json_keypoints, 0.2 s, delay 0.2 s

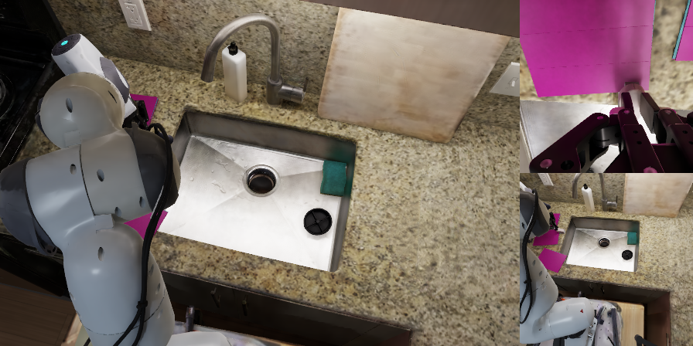R 565 211 51, -2 -25 -97, 100 -4 -1, 11. Camera -3 -165 1023, 46 5 -89, 12 -99 0
{"arm": {"points": [566.6, 241.5, 167.6, 548.9, 212.0, 51.6, 580.2, 210.8, 51.4]}}

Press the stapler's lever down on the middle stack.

{"arm": {"points": [563.0, 250.7, 137.1, 543.0, 222.7, 21.1, 573.7, 221.5, 20.2]}}
